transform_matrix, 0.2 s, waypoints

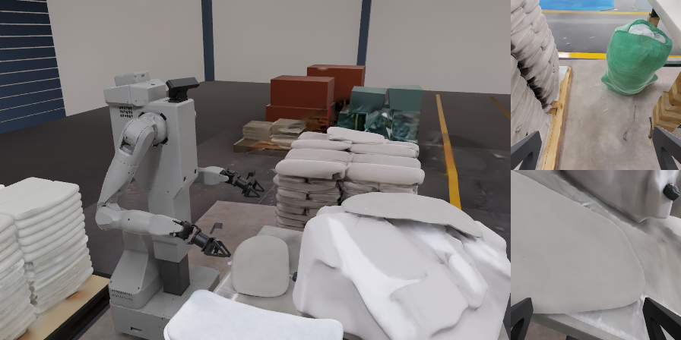R 498 -404 72, 93 -7 -35, 13 -86 49, 89. L 445 247 76, 93 -2 -37, -2 -100 1, 89. Head -22 46. Camera 1047 -1685 955, -29 89 -34, 95 31 0
right matrix: 0.338 0.126 0.933 0.498 0.505 -0.861 -0.067 -0.404 0.794 0.494 -0.355 0.072; gripper: 0.089
left matrix: 0.372 -0.015 0.928 0.445 0.003 -1.000 -0.018 0.247 0.928 0.009 -0.372 0.076; gripper: 0.089
head: -0.382 0.806

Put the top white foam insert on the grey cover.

right matrix: 0.341 0.161 0.926 0.520 0.666 -0.737 -0.117 -0.477 0.664 0.657 -0.358 0.095
